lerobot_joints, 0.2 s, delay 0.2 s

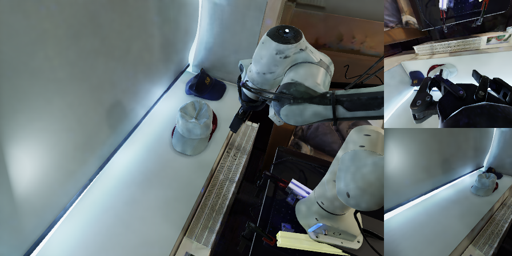R joints -7 -47 1 -159 -7 124 6, 346 -60 320, 17 -14 -98, 18 98 -11, 87. Camera 267 507 905, 27 -61 -75, -91 -41 0
{"j1.pos": -6.9, "j2.pos": -46.7, "j3.pos": 0.8, "j4.pos": -159.5, "j5.pos": -7.2, "j6.pos": 123.6, "j7.pos": 6.3, "grip.pos": 99}

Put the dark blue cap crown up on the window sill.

{"j1.pos": -9.7, "j2.pos": -37.9, "j3.pos": -3.4, "j4.pos": -156.3, "j5.pos": -9.1, "j6.pos": 129.4, "j7.pos": 4.2, "grip.pos": 99}
